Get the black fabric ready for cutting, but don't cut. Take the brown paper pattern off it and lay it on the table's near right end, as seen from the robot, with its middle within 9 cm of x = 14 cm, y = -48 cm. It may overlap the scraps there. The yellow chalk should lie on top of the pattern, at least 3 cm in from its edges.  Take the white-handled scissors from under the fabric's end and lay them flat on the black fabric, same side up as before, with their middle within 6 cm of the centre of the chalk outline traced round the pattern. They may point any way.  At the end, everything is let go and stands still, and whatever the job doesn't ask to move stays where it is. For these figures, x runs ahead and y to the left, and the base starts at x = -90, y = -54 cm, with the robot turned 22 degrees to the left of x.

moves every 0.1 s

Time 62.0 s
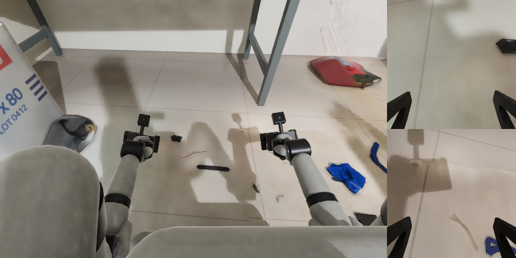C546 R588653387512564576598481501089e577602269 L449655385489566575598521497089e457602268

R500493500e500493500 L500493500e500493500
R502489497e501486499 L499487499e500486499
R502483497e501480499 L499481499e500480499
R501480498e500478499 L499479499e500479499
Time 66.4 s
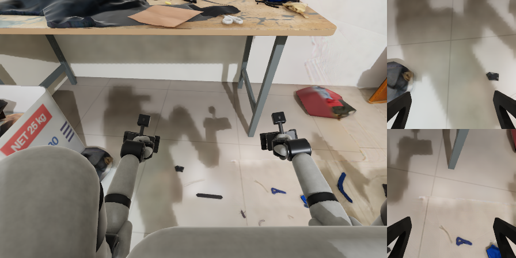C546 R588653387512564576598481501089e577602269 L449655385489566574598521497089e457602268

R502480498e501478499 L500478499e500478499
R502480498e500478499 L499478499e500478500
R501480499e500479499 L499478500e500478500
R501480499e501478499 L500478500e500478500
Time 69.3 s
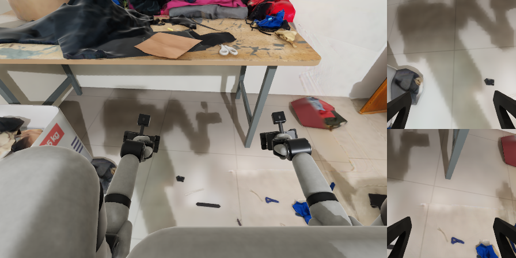C546 R588653387512564576598481501089e577602269 L449655385489566575598520497089e457602268

R500479500e500478500 L500478500e500478500
R500479500e500478500 L500478500e500478500
R500479500e500478500 L500478500e500478500
R500479500e500478500 L500478500e500478500
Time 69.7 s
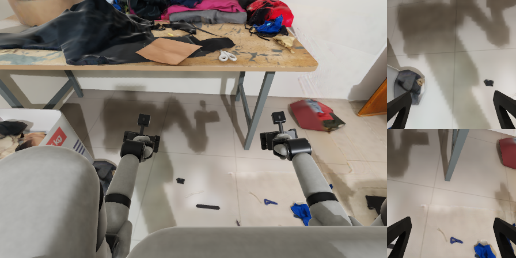C546 R588653387512564576598481501089e577602269 L449655385489566575598520497089e457602268

R500479500e500478500 L500478500e500478500
R500479500e500478500 L500477500e500478500
R500479499e500478499 L500477500e500478500
R500478499e500478499 L500478500e500478500
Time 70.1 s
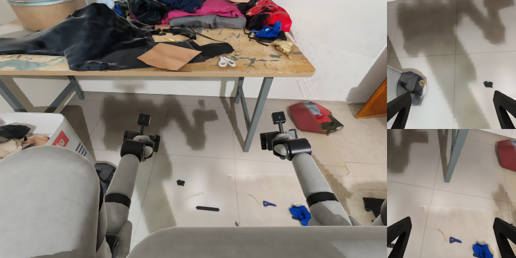C546 R588653387512564576598481501089e577602269 L449654386489565575598520497089e457602268

R500478500e500478500 L500479500e500478500
R500478500e500478500 L500479500e500478500
R500478500e500478500 L500480499e500478500
R500478500e500478500 L500480499e500478500
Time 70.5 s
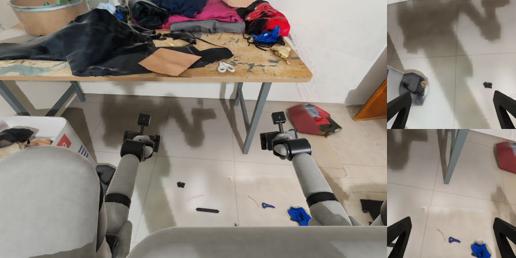C546 R588653387512564576598481501089e577602269 L449654386489565575598520497089e457602268

R500478500e500478500 L500480499e500478500
R500478500e500478500 L500480499e500478500
R500478500e500478500 L500480499e500478500
R500477501e500478500 L500479500e500478500
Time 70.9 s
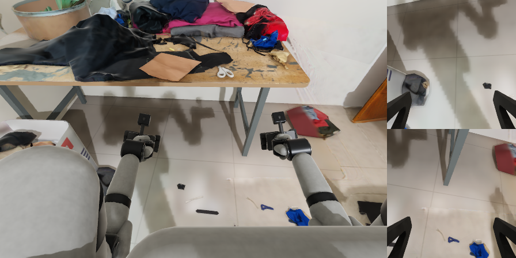C546 R588653387512564576598481501089e577602269 L449654386489565575598520497089e457602268

R500477501e500478500 L499479500e500478500
R500478500e500478500 L499479499e500478500
R500478500e500478500 L500479499e500478500
R500478500e500478500 L500479500e500478500
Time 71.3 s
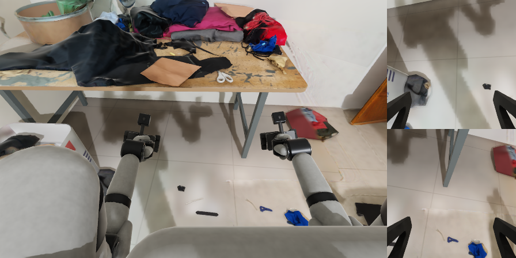C546 R588653387512564576598481501089e577602269 L449654386489565575598520497089e457602268

R500478500e500478500 L499479500e500478500
R500478500e500478500 L499479500e500478500
R500478500e500478500 L500479499e500478500
R500478500e500478500 L499479499e500478500
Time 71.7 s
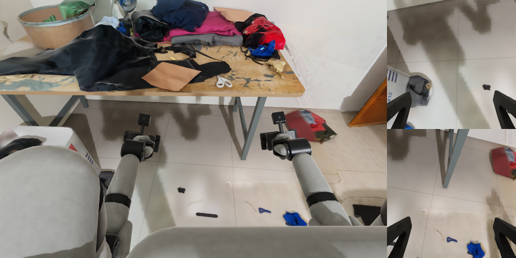C546 R588653387512564576598481501089e577602269 L449654386489565575598520497089e457602268

R500478500e500478500 L499479499e500478500
R500477500e500478500 L499479500e500478500
R500477501e500478500 L499478500e500478500
R500478500e500478500 L500478500e500478500
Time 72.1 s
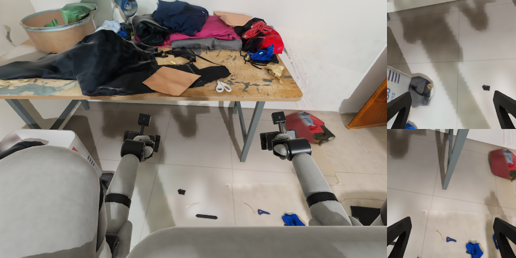C546 R588653387512564576598481501089e577602269 L449654386489565575598520497089e457602268

R500478500e500478500 L499479500e500478500
R500478500e500478500 L499479500e500478500
R500478500e500478500 L499479500e500478500
R500478500e500478500 L499479499e500478500
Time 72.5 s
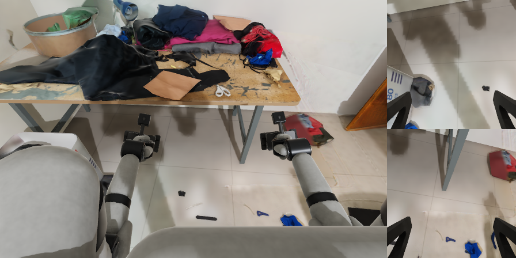C546 R588653387512564576598481501089e577602269 L449654386489565575598520497089e457602268

R500478500e500478500 L499479499e500478500
R500485500e500485500 L499485500e500485500
R500492500e500492500 L499492500e500492500
R500497500e500497500 L500498500e500497500
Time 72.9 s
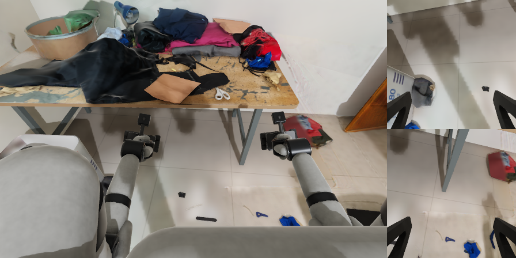C546 R588653387512564576598481501089e577602269 L449654386489565575598520497089e457602267

Re500499500 Le500499500
Re500499500 Le500499500
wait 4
R493498500499496500500 L501489497502500499500
R486497501498492500500 L502479494504501498500
R475496501496486501490 L504461488508502496500
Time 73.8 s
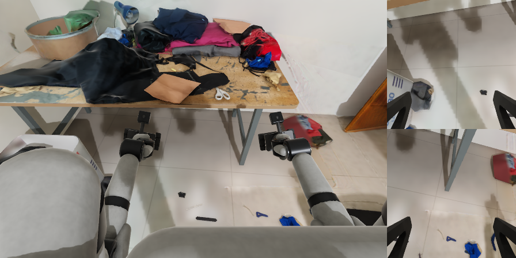C546 R584653386506566575598481509087e579601268 L451648385491562578598518497089e457603264

R468495501495482501490 L502453481509502496500
R463490503495478501487 L504446477510502495500
R461487504494476500492 L507444476511502494500e501507466
R461488504494476500488 L507445478511503494500e503506470
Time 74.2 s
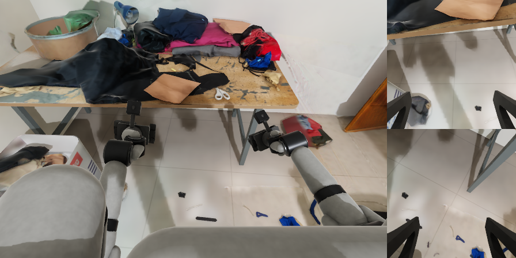C546 R566652386481572567590486541069e585597271 L452624377496548587599512498089e455606252

R462488504494476500492 L509450479510503494500
R463489504494476500488 L507462484507503495500
R462489504495476500491 L506473488505503496500
R461487506496476500487 L503488493502502498500
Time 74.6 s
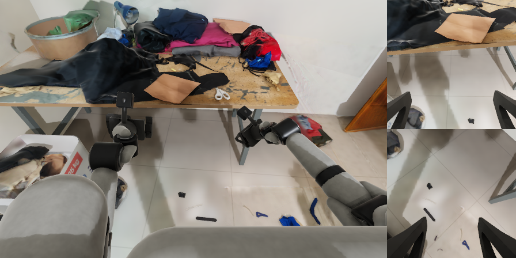C546 R550650386460577549571492570053e588589280 L453610371500539592600507497089e456607245

R460487505495476501492 L504496497
R463488505495477501490 L503499499
R461486506496478501493 L503499499e494497500
R468487505498484501493 L502499499e493497500
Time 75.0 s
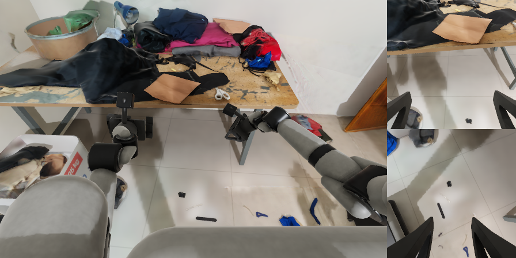C546 R536647386448580529547499588040e585581290 L454610371502540592600506495089e455607245

R476489505499489501500 L500498500
R488495502499494501500 L499497500
R495497501 L499498500
R497497501 L500498500
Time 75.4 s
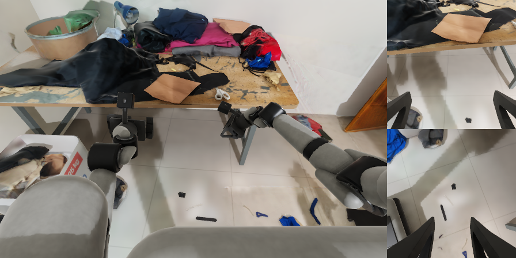C546 R533646387445580524541500591038e583579293 L454610371502540592600506495089e455607244

R497496501
R497496501
R497496501
R497496501
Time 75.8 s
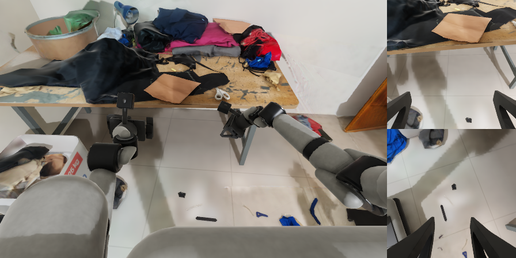C546 R532646387445580524541500591038e582579293 L454610371502540592600506495089e454607244

R498497501
hold
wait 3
B505502500
B510503500
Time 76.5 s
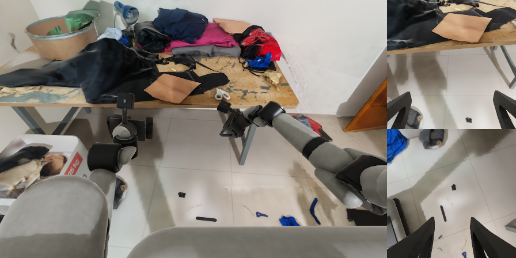C546 R532645387445580524540500592038e582579293 L454610371502540592600506495089e454607245

B514505500
B517506499
B518507499
B518507500
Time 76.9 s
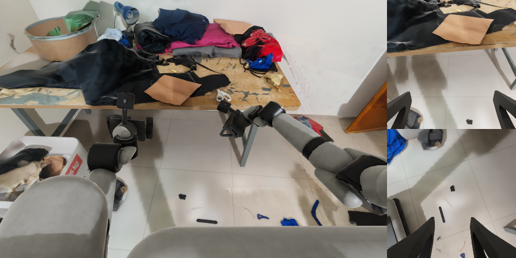C546 R532645387445580524540500592038e582579293 L454610371502540592600506495089e454607244

B518508500
B518508500
B518507500
B518507500
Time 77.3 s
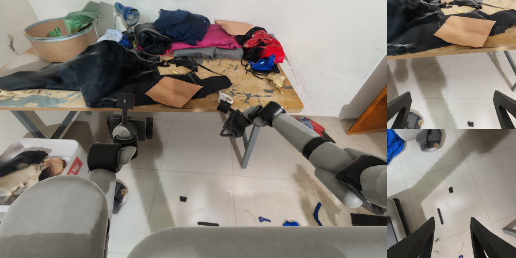C546 R532645387445580524540500592038e582579293 L454610371502540592600506495089e454607244

B518507500
B518507500
B518507499
B518507499
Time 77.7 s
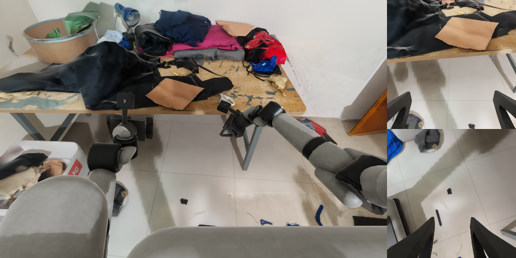C546 R532645387445580524540500592038e582579293 L454610371502540592600506495089e454607244

B517507500
B517508500
B517508500
B518508500
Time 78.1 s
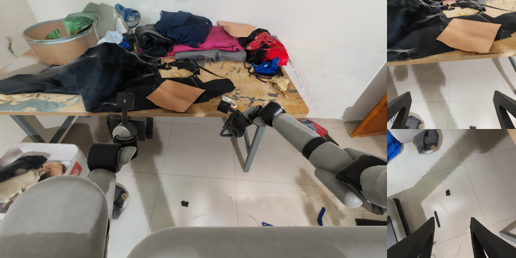C546 R532646387445580524540500592038e582579293 L454610371502540592600506495089e454607244

B518507500
B518507500
B518507500
B518507499
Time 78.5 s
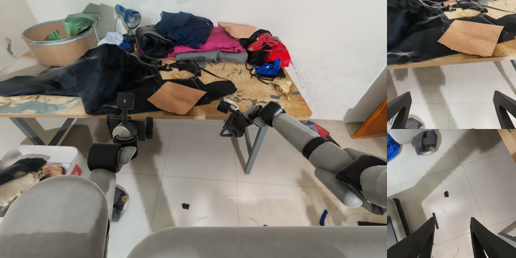C546 R532646387445580524540500592038e582579293 L454610371502540592600506495089e454607244

B518507499
B518507499
B518507500
B518507500
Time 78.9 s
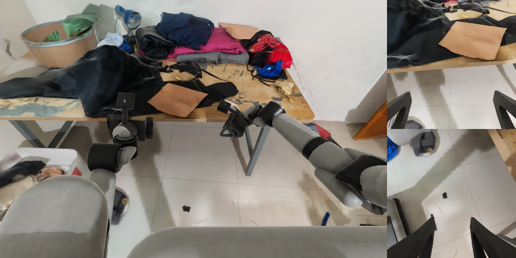C546 R532646387445580524540500592038e582579293 L454610371502540592600506495089e454607244

B518507500
B518508500
B518508499
B518508499
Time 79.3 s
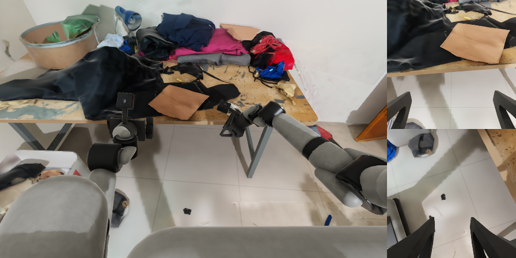C546 R532646387445580524540500592038e582579293 L454610371502540592600506495089e454607244

B518507500
B518507500
B518507499
B518507499
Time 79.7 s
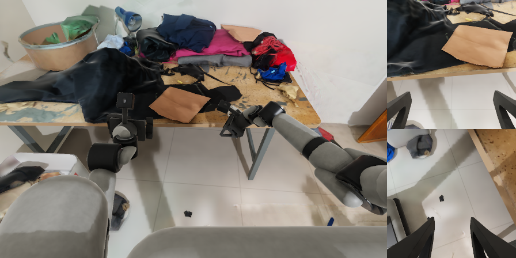C546 R532646387445580524540500592038e582579293 L454610371502540592600506495089e454607244

B518507500
B517507500
B517507500
B517507499
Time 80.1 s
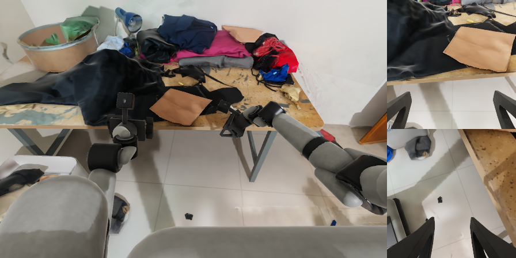C546 R532646387445580524540500592038e582579293 L454610371502540592600506495089e454607244

B518507500
B518508500
B518508499
B518508499
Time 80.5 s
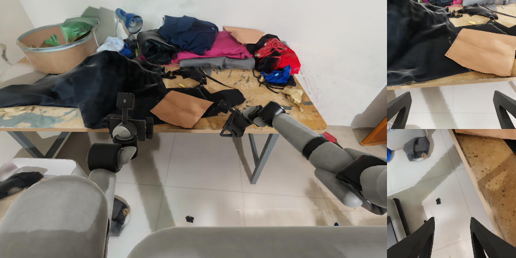C546 R532646387445580524540500592038e582579293 L454610371502540592600506495089e454607244

B518507500
B518507500
B518507499
B518507500
